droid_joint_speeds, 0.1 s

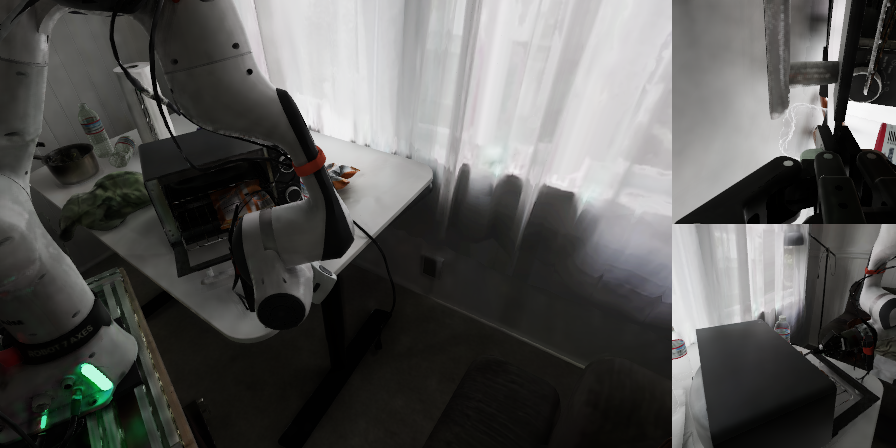R joints 4 29 -25 -147 101 101 -88, 435 47 69, 49 79 -36, 9 37 93, 7. Camera 149 -575 627, 42 66 -62, 81 -58 -7

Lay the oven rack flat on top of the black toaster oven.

[-0.03, -0.05, -0.04, -0.12, 0.02, -0.02, -0.08, 1.00]
